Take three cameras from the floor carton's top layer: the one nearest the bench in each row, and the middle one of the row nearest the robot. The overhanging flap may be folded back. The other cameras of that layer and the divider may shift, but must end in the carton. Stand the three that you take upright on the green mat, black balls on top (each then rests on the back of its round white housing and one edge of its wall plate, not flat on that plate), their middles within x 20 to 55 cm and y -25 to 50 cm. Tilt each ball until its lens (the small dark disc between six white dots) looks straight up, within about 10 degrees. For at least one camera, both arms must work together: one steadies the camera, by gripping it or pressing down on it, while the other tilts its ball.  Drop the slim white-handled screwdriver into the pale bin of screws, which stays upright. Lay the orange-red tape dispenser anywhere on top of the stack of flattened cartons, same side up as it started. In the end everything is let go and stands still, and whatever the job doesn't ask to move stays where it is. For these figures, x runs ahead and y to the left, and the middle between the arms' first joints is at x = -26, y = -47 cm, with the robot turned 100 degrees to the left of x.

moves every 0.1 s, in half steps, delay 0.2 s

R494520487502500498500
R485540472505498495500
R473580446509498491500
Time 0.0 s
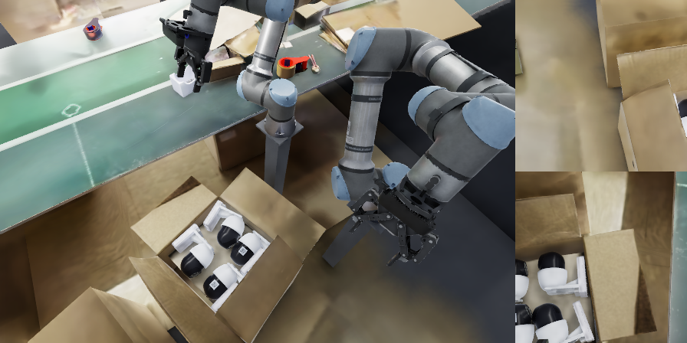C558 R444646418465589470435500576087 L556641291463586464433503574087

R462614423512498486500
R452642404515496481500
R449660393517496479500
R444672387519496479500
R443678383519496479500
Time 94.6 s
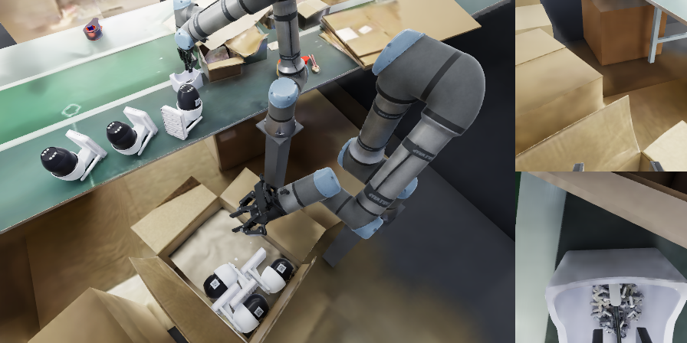C558 R412726542490599491569500427024 L480697328416552483480500598044

hold
hold
hold
hold
hold
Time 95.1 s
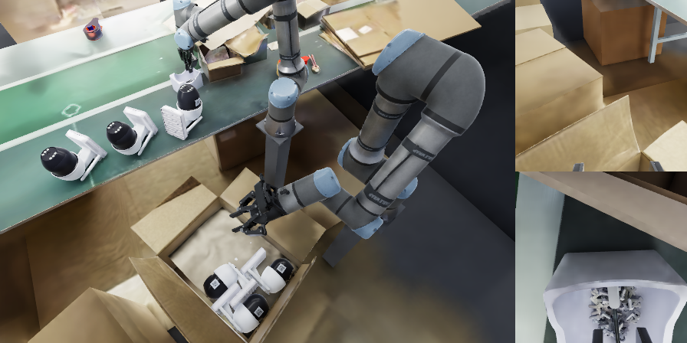C558 R413726542491599491569500427024 L480697328416552483480500598044

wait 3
R502478502
R505458503
R508420487509506494500
R512388472518512487500
R532372444530524475507
R551364423539534465507
R594384428536534470507
R632404441529530477506
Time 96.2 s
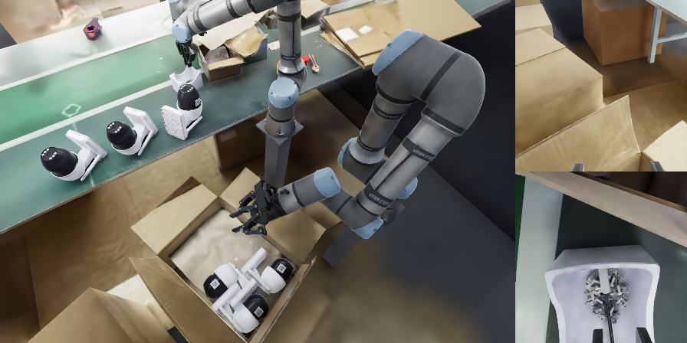C558 R414714539496600497565501424024 L480697328416552483480500598044

R664430464516524487500
R689452480507518495500
R699466491500516500508
R706476498498514502508
R708480500497512505508
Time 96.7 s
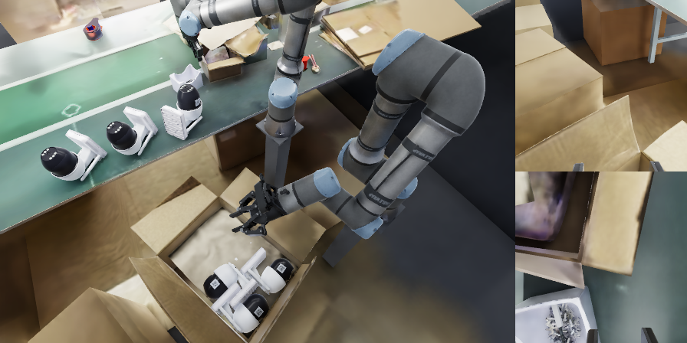C558 R433700531507599510554505416030 L480697328416552483480500598044

R708482500495512505508
R708482500495510505500
R708482500495510505500
R709484501495512505508
R709484503495512505508
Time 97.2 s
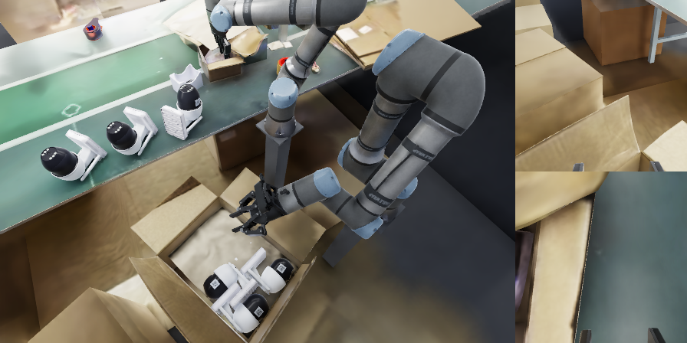C558 R464696532505600508548504412038 L480697328416552483480500598044

R708492520493512505508
R708500534493514505507
R699514566495514505507
R689528592495516505507
R673540621495516505513
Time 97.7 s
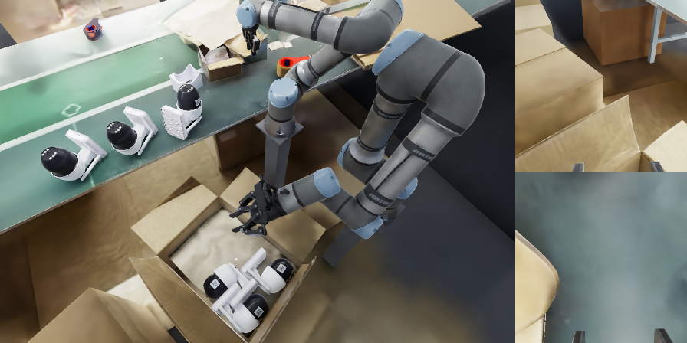C558 R495694534503600504542503409046 L480697328416552483480500598044

R662552642494516503514
R654558654494516503518
R647558661496516503516
R626554642496514503511
R606546621498512502510
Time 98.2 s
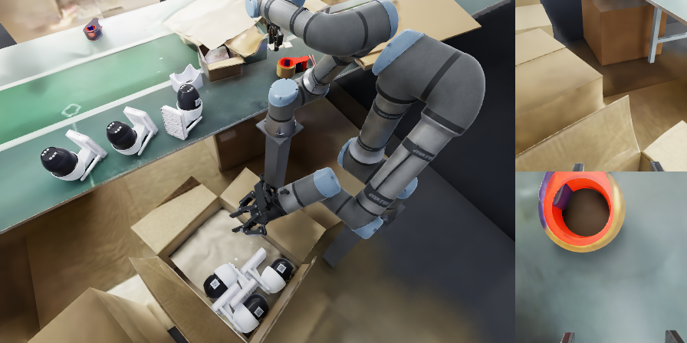C558 R520700552501600501534501406059 L480697328416552483480500598044

R574532584498510502500
R547520551498506502500
R527512528
R512506514
R505502507
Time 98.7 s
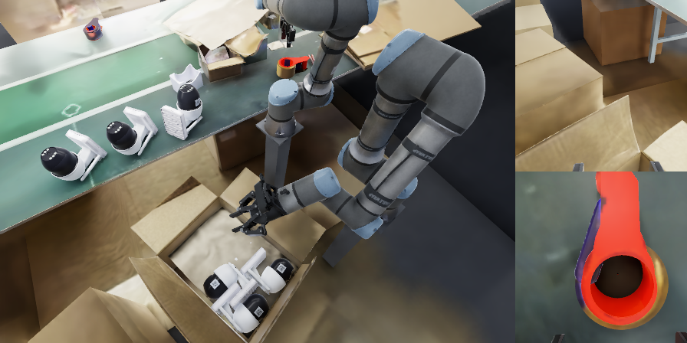C558 R534706568500600500529500404069 L480697328416552483480500598044

R503500504
hold
hold
hold
hold
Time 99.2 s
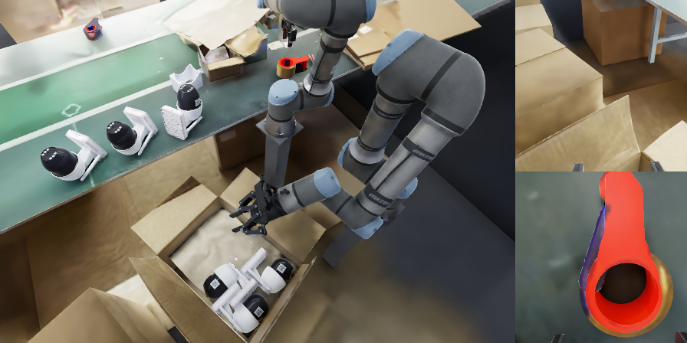C558 R536706570499600500528500404069 L480697328416552483480500598044

hold
R518510501
R539518504500496498500
R580538510500494498517
R618556514500492498517
R624580515500492500517
R620600514500492500517
R588612508500494500500
R557618503
